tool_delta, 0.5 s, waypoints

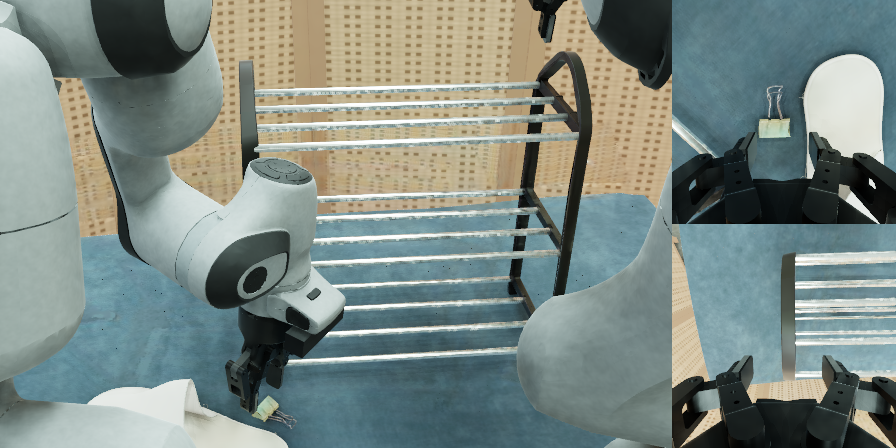R 295 313 993, -2 98 18, -100 -1 -7, 62. L -96 730 809, -11 99 5, -52 -2 -85, 47. Camera 779, 0 51 86, 100 0 0

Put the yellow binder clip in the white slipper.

R500500500500500500499 L501491530502498499501
